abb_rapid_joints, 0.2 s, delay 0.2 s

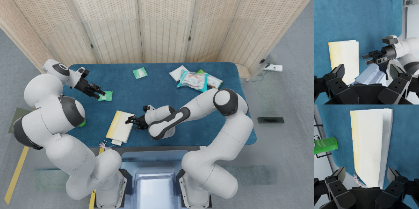R joints -35 61 58 -150 -19 194 -14, 333 149 65, -4 79 -61, -17 -61 -78, 79. L joints 41 13 -15 -116 -32 91 8, 458 318 240, -21 -74 -64, -18 -62 77, 85. Camera -106 -22 1211, 46 0 -89, 0 -100 0
T_ROB_R: MoveAbsJ [-34.9,60.8,57.9,-149.8,-19.1,194.1,-14.4], vmax, fine, tool0;
T_ROB_R: g_MoveTo 79.4;
T_ROB_L: MoveAbsJ [40.7,13.5,-15.3,-115.9,-32.0,91.4,7.8], vmax, fine, tool0;
T_ROB_L: g_MoveTo 84.9;

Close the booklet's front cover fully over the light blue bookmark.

T_ROB_R: MoveAbsJ [-44.6,55.1,66.8,-155.3,-19.4,189.5,-10.3], vmax, fine, tool0;
T_ROB_L: MoveAbsJ [40.6,13.4,-15.3,-115.9,-32.0,91.4,7.8], vmax, fine, tool0;
